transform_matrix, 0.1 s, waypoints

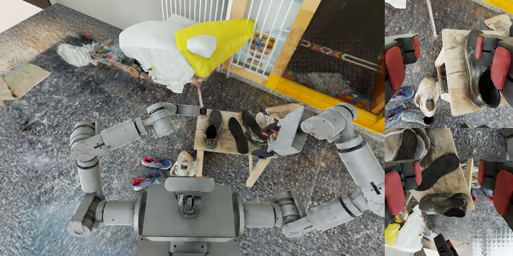R 331 -346 692, 27 21 -94, -88 45 -15, 106. L 543 -10 667, 56 -30 -77, -27 -95 18, 106. Camera -144 1 1586, 53 -1 -85, 1 -100 2
right matrix: -0.391 -0.880 0.268 0.331 -0.869 0.449 0.206 -0.346 -0.302 -0.152 -0.941 0.692; gripper: 0.106
left matrix: 0.781 -0.270 0.563 0.543 -0.109 -0.947 -0.303 -0.010 0.615 0.175 -0.769 0.667; gripper: 0.106

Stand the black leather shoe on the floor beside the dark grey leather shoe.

right matrix: -0.385 -0.887 0.256 0.329 -0.873 0.440 0.212 -0.344 -0.301 -0.142 -0.943 0.690
left matrix: 0.814 -0.285 0.507 0.484 -0.107 -0.930 -0.351 -0.111 0.572 0.231 -0.787 0.647
